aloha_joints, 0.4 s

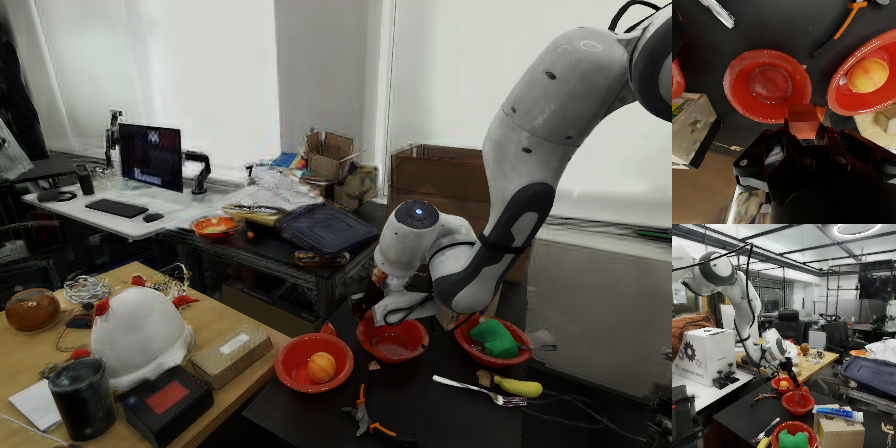R joints 18 59 -15 -96 -40 176 76, 712 76 117, 41 -17 -90, 42 91 1, 48. Camera 273 594 611, 68 -63 -37, -67 -74 1
[0.321, 1.028, -0.269, -1.683, -0.696, 3.068, 1.324, 0.54]

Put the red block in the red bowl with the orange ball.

[0.251, 1.017, -0.159, -1.643, -0.772, 3.126, 1.124, 0.09]
